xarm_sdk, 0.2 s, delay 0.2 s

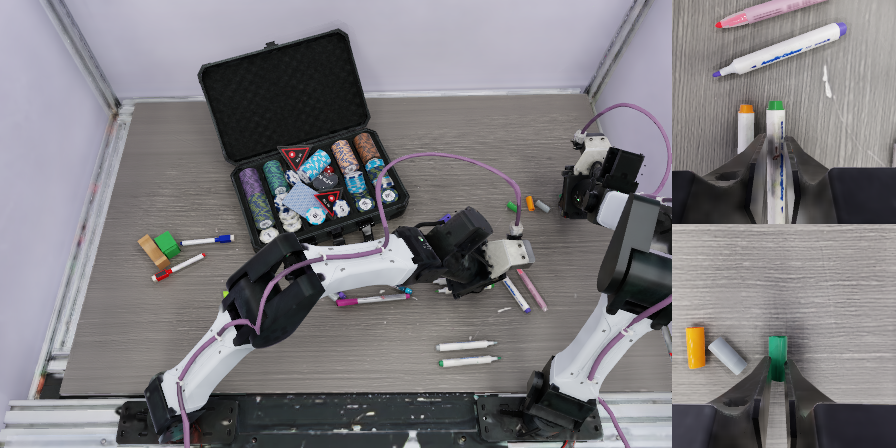R 419 -440 28, 71 -1 -71, 0 -100 1, 11. L 236 -234 39, 9 -72 -69, -99 -10 -2, 12. Camera -159 8 951, 50 2 -86, -1 -100 -3
right.set_servo_cartesian([419.4, -439.5, 28.4, 179.0, -44.9, 0.6])
right.set_gripper_position(107)
left.set_servo_cartesian([236.3, -234.3, 39.4, -178.5, -46.2, -85.2])
left.set_gripper_position(116)

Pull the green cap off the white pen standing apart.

right.set_servo_cartesian([421.2, -438.8, 21.4, 179.6, -45.2, 0.5])
right.set_gripper_position(0)
left.set_servo_cartesian([231.8, -228.4, 19.1, -179.8, -45.0, -85.8])
left.set_gripper_position(2)
